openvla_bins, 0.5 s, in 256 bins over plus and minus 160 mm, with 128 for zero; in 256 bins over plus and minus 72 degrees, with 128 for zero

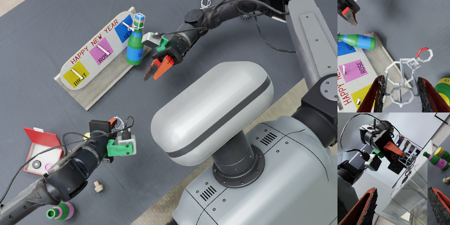R -43 -99 879, -57 74 -37, -50 5 87, 52. L -146 39 832, 25 -41 88, 1 91 42, 34. Camera 1064, 0 -24 -97

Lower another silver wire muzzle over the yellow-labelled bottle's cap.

128 128 128 128 128 128 157 94 148 133 95 106 169 0
